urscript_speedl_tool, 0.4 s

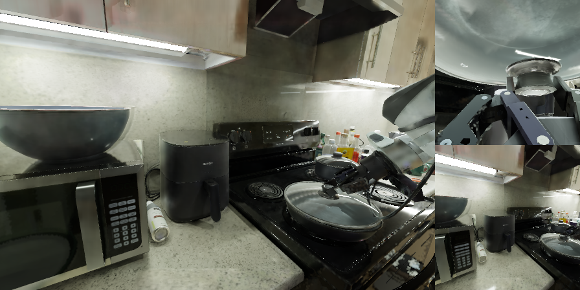R 365 253 527, -68 67 30, -39 2 -92, 47. Camera 423, 1 22 97, 100 -3 0

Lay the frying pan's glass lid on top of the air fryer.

speedl(in_tool([-0.059, -0.001, -0.047, 0.00, 0.00, 0.00]), a=5)
rq_move(236)
